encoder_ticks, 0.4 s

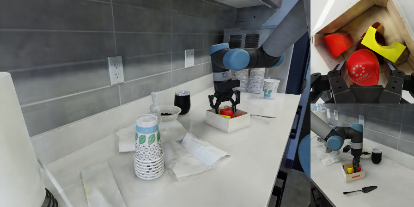R joints -212 -67 109 -131 -100 188, 514 -216 52, -11 -13 -99, 64 75 -17, 61. Camera 80 529 368, 75 -58 -31, -62 -78 -4
-367,1283,3291,562,913,4189,61

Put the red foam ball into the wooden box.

-367,1261,3280,595,913,4189,61
